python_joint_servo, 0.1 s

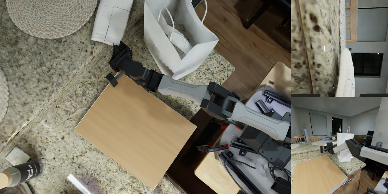R joints 16 177 143 28 21 -86, 736 104 128, 99 -9 -9, 9 -4 100, 8. Camera 422 309 1066, 8 -11 -99, -78 -63 0
arm.servo_j([0.278, 3.084, 2.500, 0.485, 0.368, -1.503])
arm.gripper.move(0.008)

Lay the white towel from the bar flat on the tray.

arm.servo_j([0.292, 2.893, 2.334, 0.488, 0.336, -1.366])
arm.gripper.move(0.000)
